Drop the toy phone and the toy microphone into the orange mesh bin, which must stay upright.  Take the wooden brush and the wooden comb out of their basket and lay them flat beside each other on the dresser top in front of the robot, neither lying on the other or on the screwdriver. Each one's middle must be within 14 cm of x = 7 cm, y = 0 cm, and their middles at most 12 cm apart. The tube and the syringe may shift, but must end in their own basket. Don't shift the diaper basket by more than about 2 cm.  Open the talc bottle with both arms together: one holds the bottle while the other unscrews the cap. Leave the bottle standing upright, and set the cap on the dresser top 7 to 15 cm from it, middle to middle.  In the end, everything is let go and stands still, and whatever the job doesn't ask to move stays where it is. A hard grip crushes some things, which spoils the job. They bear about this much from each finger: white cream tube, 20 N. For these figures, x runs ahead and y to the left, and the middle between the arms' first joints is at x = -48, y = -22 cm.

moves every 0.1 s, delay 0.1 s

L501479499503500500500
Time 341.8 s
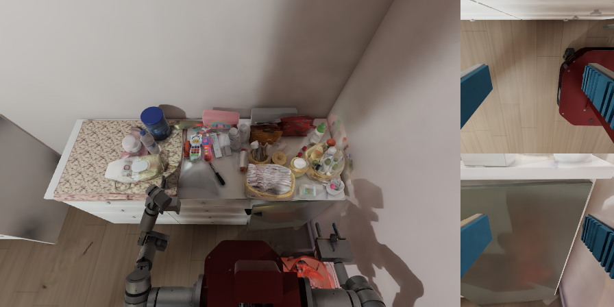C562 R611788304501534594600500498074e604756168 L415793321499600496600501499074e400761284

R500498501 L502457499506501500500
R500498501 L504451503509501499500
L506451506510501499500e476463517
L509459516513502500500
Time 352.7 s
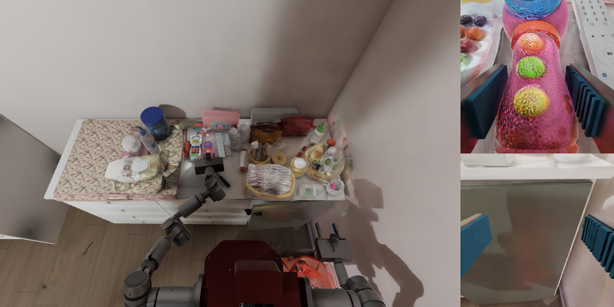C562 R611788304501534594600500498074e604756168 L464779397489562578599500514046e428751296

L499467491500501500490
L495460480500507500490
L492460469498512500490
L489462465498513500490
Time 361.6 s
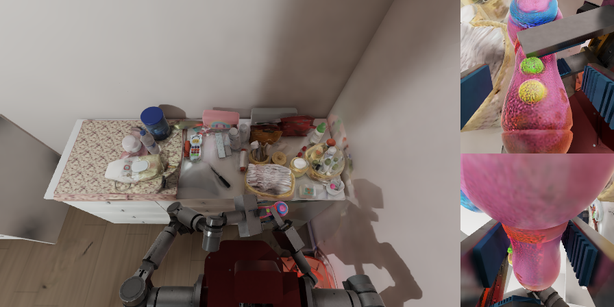C562 R536738310450475583480596517041e594773187 L532734307564572527516522404073e441724304

L498496499e505502498
Le505505498
hold
hold
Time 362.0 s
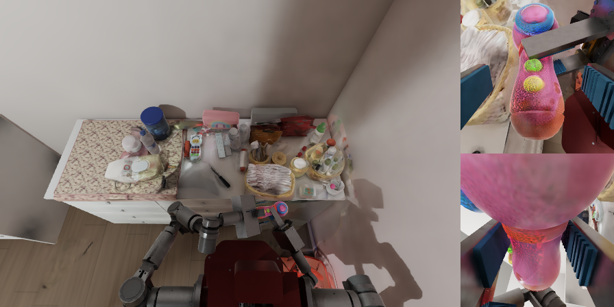C562 R536738310450475583480597517041e595773187 L531731306564572527516523404073e442722304

hold
R497514500499500496490e502499499
R491553500494499483490e508498496
R489603496488497467490e515497494
R499647484483494454490e522495491
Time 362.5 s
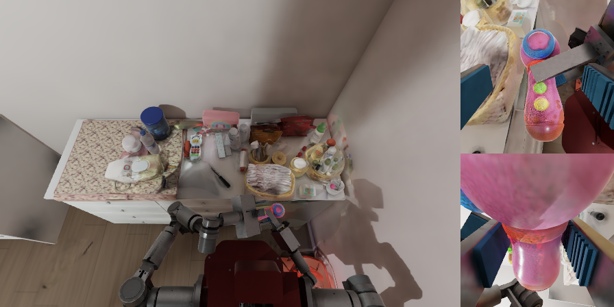C562 R533754310445490583498599511040e597773186 L531731306564572528516523404073e442722304

R523675464480491445490e526493490
R522604474488494468490e516495493
R540605460486491466490e517494494
R580652426478483447490e527491492
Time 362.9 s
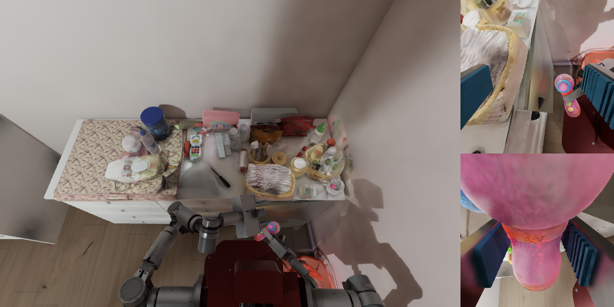C562 R541813297448545572559580492040e605770182 L531731306564572528516523404073e442722304

R559595447484489467490e518493494
R569574444485489470490e516493495
R609594413477481457490e523490494
R574555442484489474490e515493496
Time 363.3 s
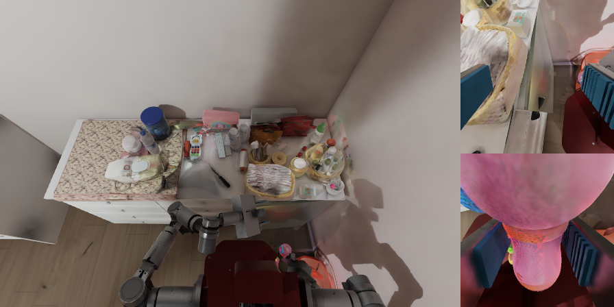C562 R574859267476587543596529494040e613767180 L531731306564572528516523404073e442722304

R564532453487491480490e512494497
R580533440483488475490e514492496
R561520455488492483490e511494497
R521506484496497495490e504497498
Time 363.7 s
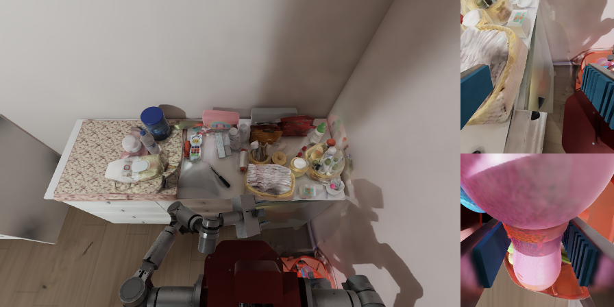C562 R606876242505598518599494508040e620764178 L531731306564572528516523404073e442722304

R504501498
hold
hold
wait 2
R500500500500500500535
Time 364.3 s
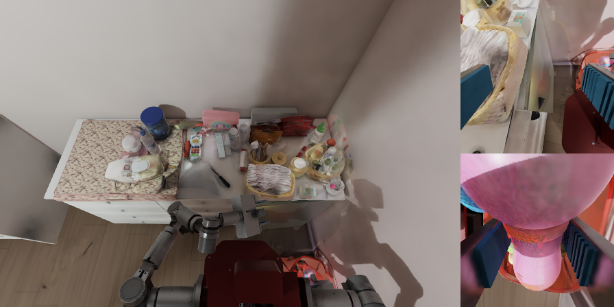C562 R608877240507598517599492510040e620763178 L531731306564572528516523404073e442722304

R500500500500500500535
R500500500500500500523
hold
hold
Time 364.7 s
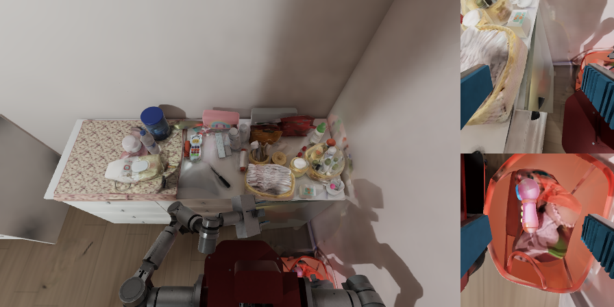C562 R608877240507598517599492510074e620763178 L531731306564572528516523404073e442722304

hold
hold
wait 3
L497504509498498501500e497502501
L488515531495492503500e488506502
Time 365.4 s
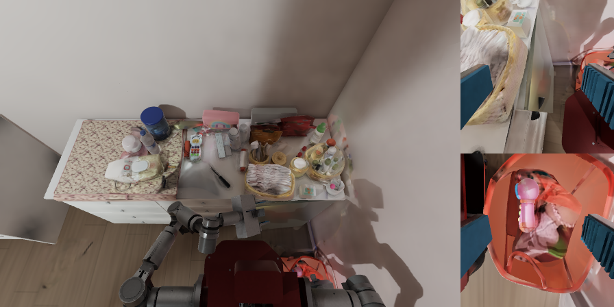C562 R608877240507598517599492510074e620763178 L531732307564572527516522404073e441723304

L475529556492485504500e478511503
L459542573489480506500e470515502
L443552580486477507500e466515501
L433555573486477507500e465515499
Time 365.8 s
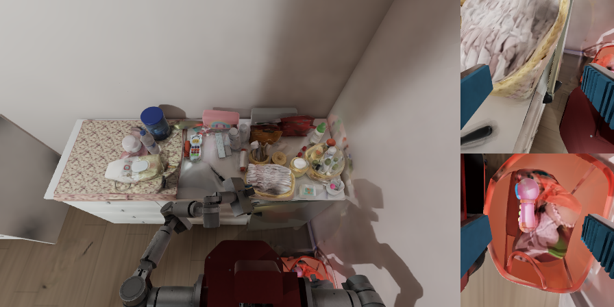C562 R608877240507598517599492510074e620763178 L518746333551580531538512408074e432727305

L431553560487479506500e468513498
L441543542489483504500e474510497
L462527523493490502500e484506498
L486510508498496501500e494503499
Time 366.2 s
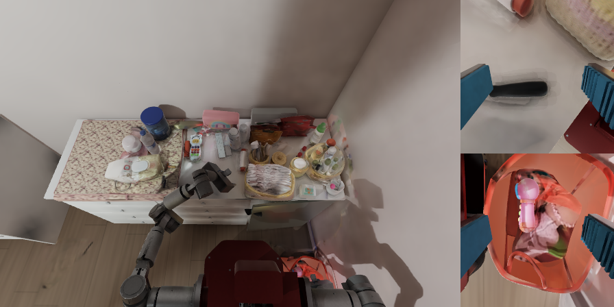C562 R608877240507598517599492510074e620763178 L491766356535589528562501421074e420732305

L498502501
hold
hold
hold
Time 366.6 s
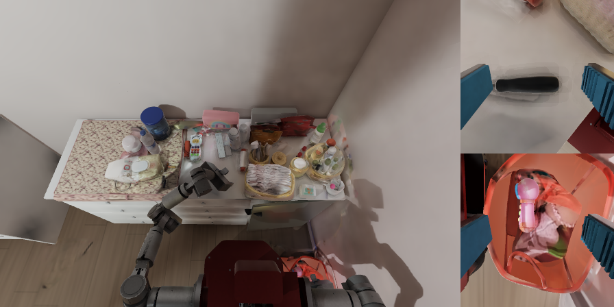C562 R608877240507598517599492510074e620763178 L489768357534590528564500423074e419733305

L503503496500500500460
L506505491500500500460
L504504494500501500460
L504504495500501500462
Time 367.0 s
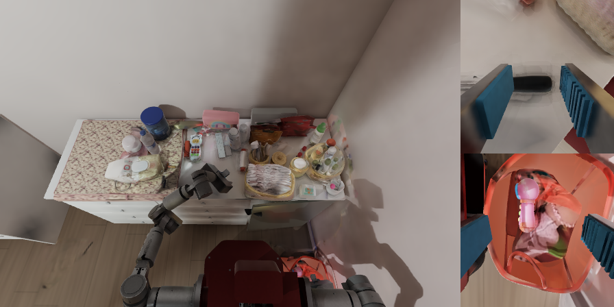C562 R608877240507598517599492510074e620763178 L491769355534590528563500423029e420734304

L506506492500500500480
L504504494e506510497
L504504494e507511496
L507506492
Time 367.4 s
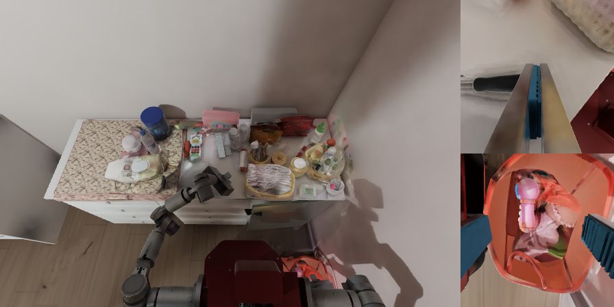C562 R608877240507598517599492510074e620763178 L493771353534590528563500422000e421737303

L505504494
L504505494
L505507492
L504505495
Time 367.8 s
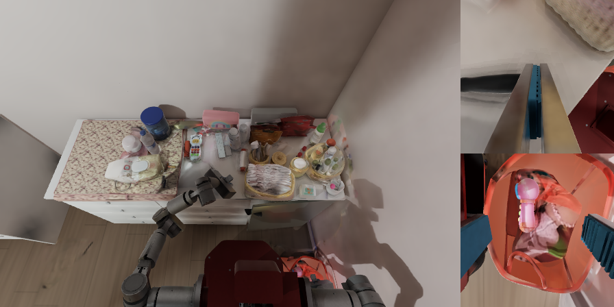C562 R608877240507598517599492510074e620763178 L495773350534590528563500423000e422740302

L502508497
L502512497e504514494
L501511498e505513494
L500511500
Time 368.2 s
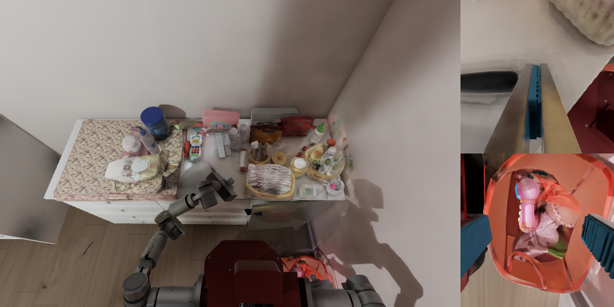C562 R608877240507598517599492510074e620763178 L496777348534590528563500422000e423743301

L499513501
L499510501
L494504504
L491501506
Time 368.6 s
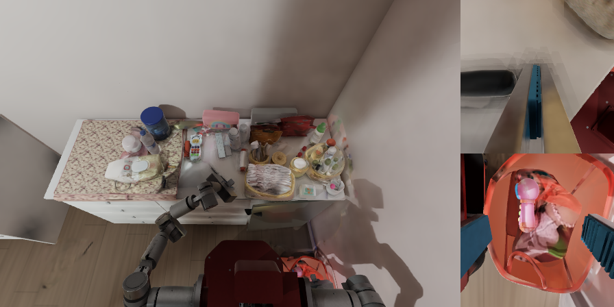C562 R608877240507598517599492510074e620763178 L496781349535590528563500422000e423746299

L489500506
L488500506
L488500506e495503498
L488500506e495503498
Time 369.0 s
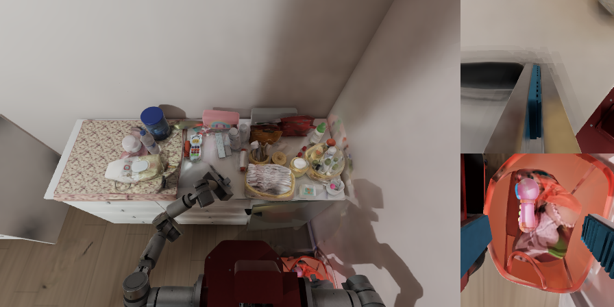C562 R608877240507598517599492510074e620763178 L491781351534590528563500422000e420746299

L494490503
L500480499
L498475502500500500540
L494473506500500500540
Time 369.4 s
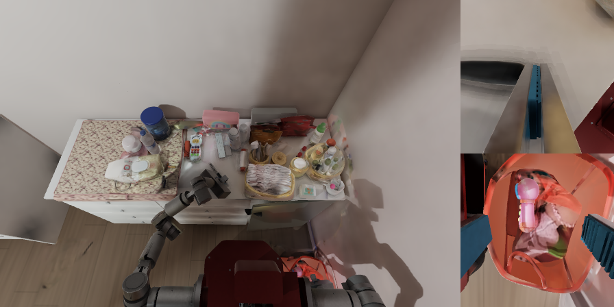C562 R608877240507598517599492510074e620763178 L488776352534590528563500422010e420744300

L492471509500500500540
L490472510500500500534
L494484506500500499519
L499496502
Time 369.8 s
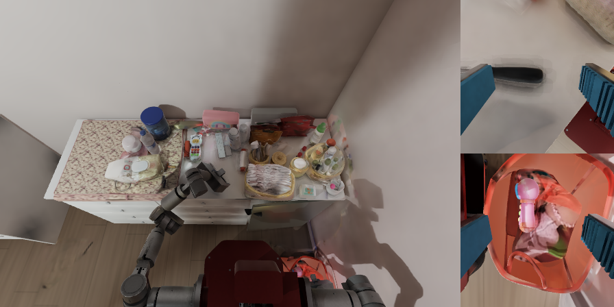C562 R608877240507598517599492510074e620763178 L485765356535590528563499422071e420736303

hold
hold
hold
L500501504501498500500e500501500
L500503515502493498500e500501500
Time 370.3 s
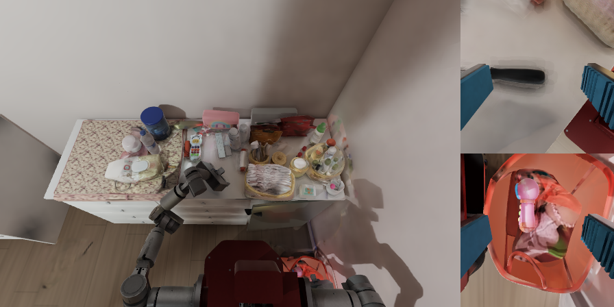C562 R608877240507598517599492510074e620763178 L485764356535589528564499423073e420735304

L500506529504487496500e501503499
L497508542506482495500e502504499
L494509552508479494500e502504499
L490509557510478494500e502504499
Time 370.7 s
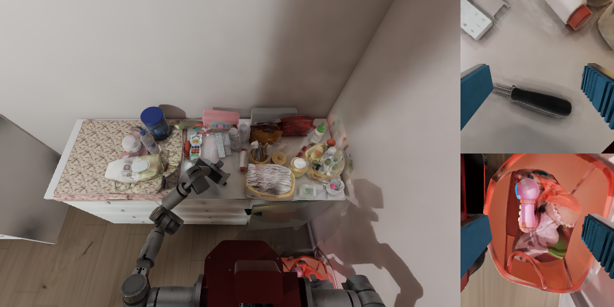C562 R608877240507598517599492510074e620763178 L484767371533585542579499439073e420737303

L486508560512478494500e502505498
L484506558514481494500e502506498
L484504554515484495500e502507498
L486503547515487496500e503506498
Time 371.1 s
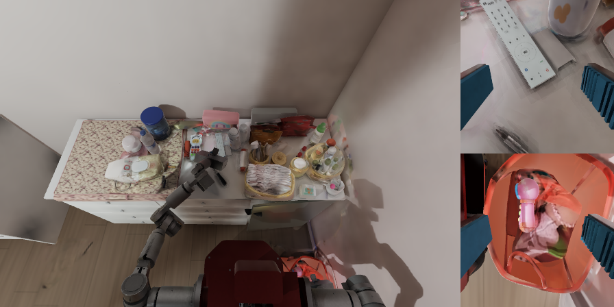C562 R608877240507598517599492510074e620763178 L478770397524571566594499467073e420739302

L489501539514491497500e502506498
L492501531512495498500e501505498
L497501522510498498500e500504498
L499502514507499499500e500504499
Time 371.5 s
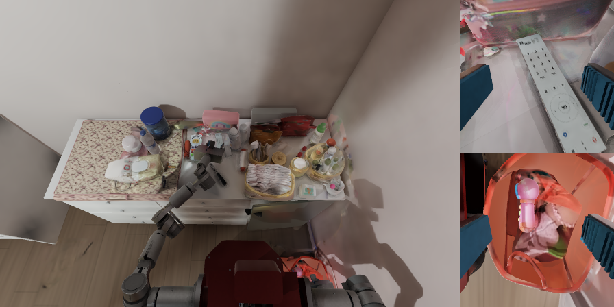C562 R608877240507598517599492510074e620763178 L474770413518556581598499479073e421741302

L500501508504500499500e501502499
L500500503e500501500
hold
hold
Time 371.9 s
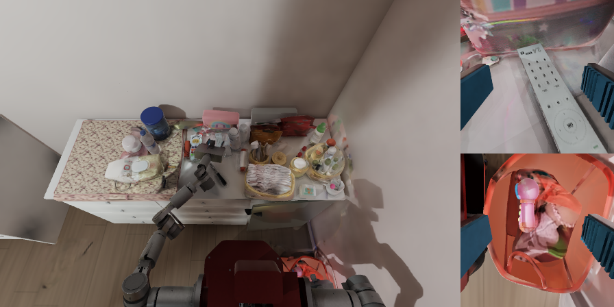C562 R608877240507598517599492510074e620763178 L474771416519551584598499479073e422742301

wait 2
L501504504
L503508509
L504508510
L504505509500499501500
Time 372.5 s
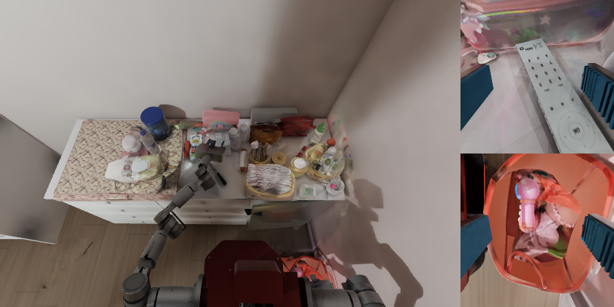C562 R608877240507598517599492510074e620763178 L475774418518552584598499479073e424742302

L503507508
L503509509
L504509509
L503505505
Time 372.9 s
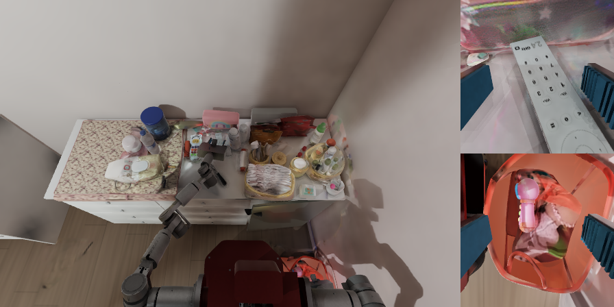C562 R608877240507598517599492510074e620763178 L476778422517552584598500480073e430739302

L501507503
L500511504
L495508502
L492501500
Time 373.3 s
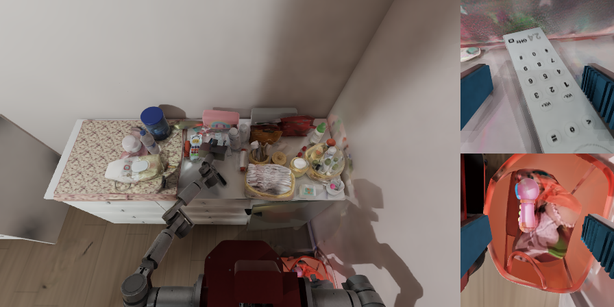C562 R608877240507598517599492510074e620763178 L476781423517552584598500480073e433737302

L489501500
L488501500
L488501500
L488501500
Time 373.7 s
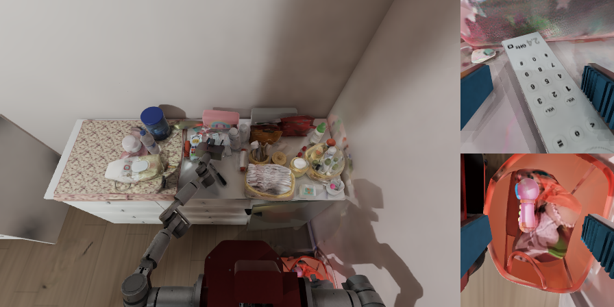C562 R608877240507598517599492510074e620763178 L472781424517551584598500480073e429739302

L494491496
L500482492
L499478485
L496476479
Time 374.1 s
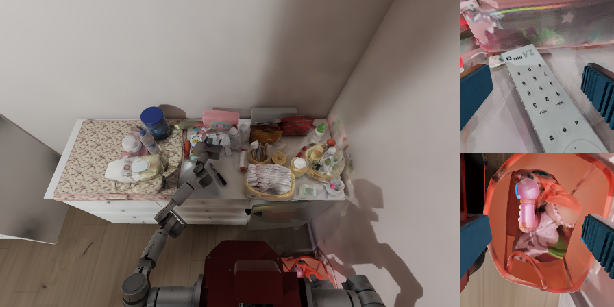C562 R608877240507598517599492510074e620763178 L470775421517551584598500480073e423740302

L494477476
L494476475
L495487486e491507496
L498498498e501506497
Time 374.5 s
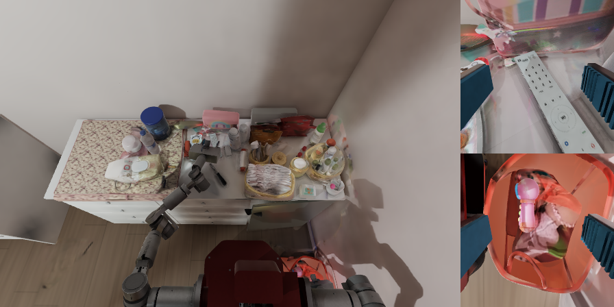C562 R608877240507598517599492510074e620763178 L468765412517551584598500480073e414743301

hold
hold
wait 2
L498501497e498503498
L492503490500498500500e493508495
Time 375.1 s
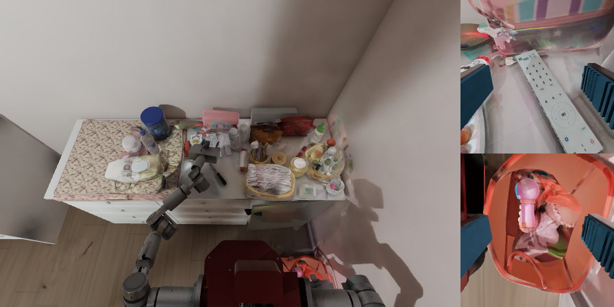C562 R608877240507598517599492510074e620763178 L468765411517552584598500480073e414744300

L484506480499495501500e488512492
L477507472498494501500e484516488
L472507466497493501500e481518485
L469506462497492500500e480518484
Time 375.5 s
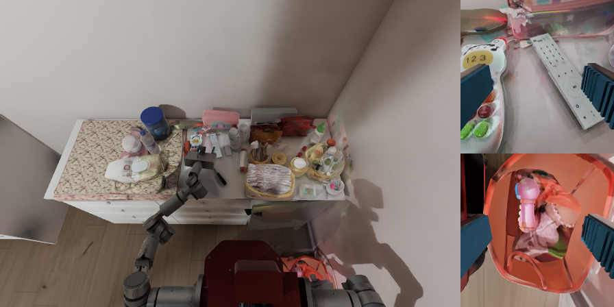C562 R608877240507598517599492510074e620763178 L460767402511553584599501487073e409750296

L469504461498492500500e480517483
L472502464499492500500e482514484
L477502471499494499500e486510487
L487500482500497499500e491506492
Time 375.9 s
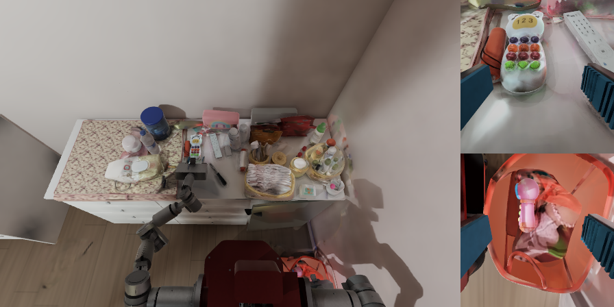C562 R608877240507598517599492510074e620763178 L447768386501556583600500499073e401756290

L494501493e497502497
hold
hold
hold
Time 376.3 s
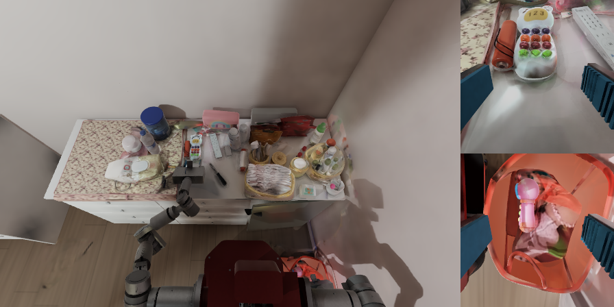C562 R608877240507598517599492510074e620763178 L444769383499555583600500501073e399757288

hold
L500504505
L500508509
L499509509
L499510509
L500508508
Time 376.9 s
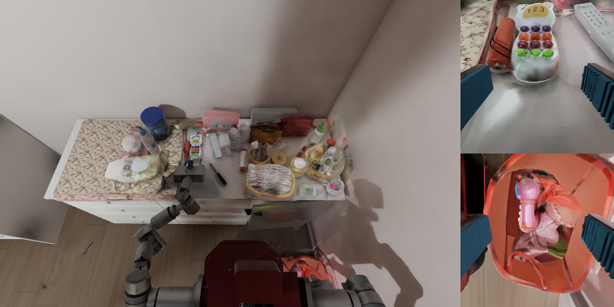C562 R608877240507598517599492510074e620763178 L444772386499555583600500501073e399758288

L500507508
L500509509
L499509510
L499509510499500500500
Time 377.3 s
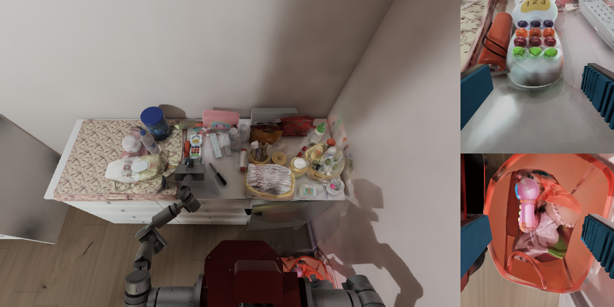C562 R608877240507598517599492510074e620763178 L444776390499556583600500501073e400758288

L500506506
L500506507e506503500
L500507510
L500507510
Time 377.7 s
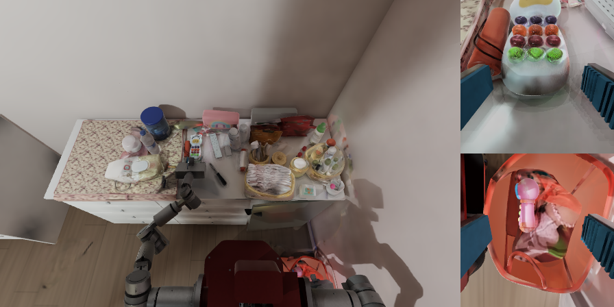C562 R608877240507598517599492510074e620763178 L444779394499556583600500501073e402758288

L500504505500500500460
L500501501500500500460
L500500500500500500460
L500500500500500500460
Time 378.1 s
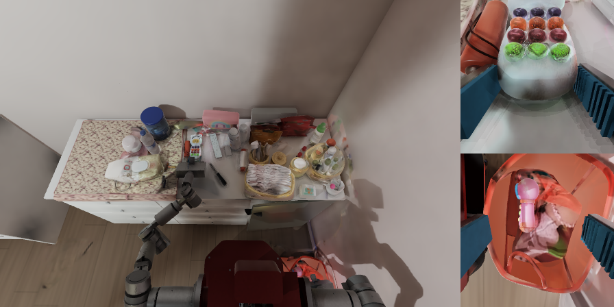C562 R608877240507598517599492510074e620763178 L444781395499557582600500501060e403758288

L500500500500500500460
L500486497
L501473494
L503466485498503500490
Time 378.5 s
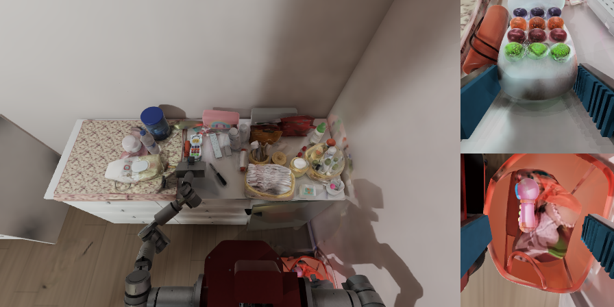C562 R608877240507598517599492510074e620763178 L444778394499557582600500501060e402757289

L504465477497504500490
L505466474496504500490
L506465472496505501490
L506465472496505501490
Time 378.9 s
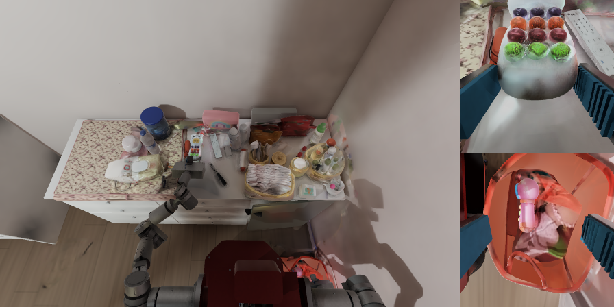C562 R608877240507598517599492510074e620763178 L446762384504561579600500495060e400751293

L507465472495505500490
L506465471495505500490
L506466471495505501490
L507464471496505501490
